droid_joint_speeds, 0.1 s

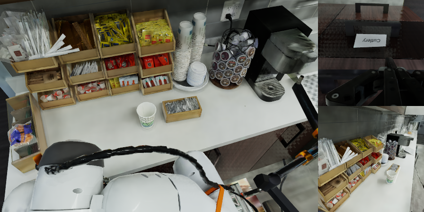R joints 92 43 -25 -139 -11 184 85, 228 416 -106, 26 0 -97, -1 100 0, 0. Camera -100 158 904, 58 -19 -79, -30 -95 1

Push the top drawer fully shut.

[0.04, -0.11, 0.11, -0.10, 0.05, -0.06, 0.07, 1.00]
